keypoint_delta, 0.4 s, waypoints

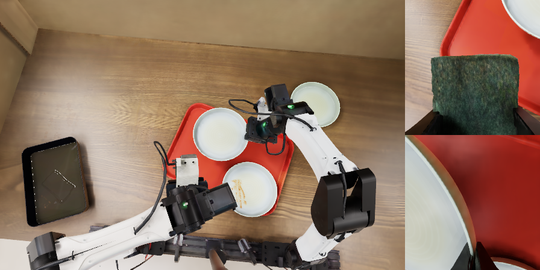R 157 834 264, -40 92 4, 91 40 -10, 3. L -37 740 103, -11 86 50, 99 6 11, 45. Camera 924, 1 95 31, 100 -1 0

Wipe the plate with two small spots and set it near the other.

R655504451502501511493498509 L500500500490499499510501501
